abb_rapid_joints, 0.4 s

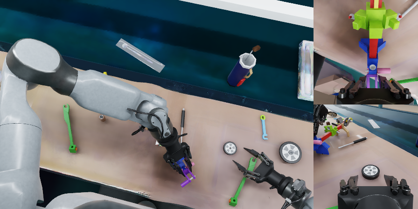R joints 8 5 -105 89 56 41 -26, 322 -307 30, 44 75 -50, 86 -51 -1, 66. L joints -22 -69 96 -99 138 2 -37, 210 -119 83, -47 -53 -71, 74 -68 1, 29. Camera 136 -28 1060, 28 7 -96, 24 -97 0
T_ROB_R: MoveAbsJ [7.7,4.7,-105.0,89.5,56.3,41.0,-25.6], vmax, fine, tool0;
T_ROB_R: g_MoveTo 65.5;
T_ROB_L: MoveAbsJ [-22.4,-69.4,95.5,-99.0,137.9,2.0,-36.9], vmax, fine, tool0;
T_ROB_L: g_MoveTo 29.1;

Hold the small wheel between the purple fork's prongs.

T_ROB_R: MoveAbsJ [7.1,6.9,-105.2,89.4,56.5,40.9,-23.3], vmax, fine, tool0;
T_ROB_R: g_MoveTo 65.7;
T_ROB_L: MoveAbsJ [-22.2,-69.3,95.3,-99.0,138.1,1.8,-37.0], vmax, fine, tool0;
T_ROB_L: g_MoveTo 27.9;
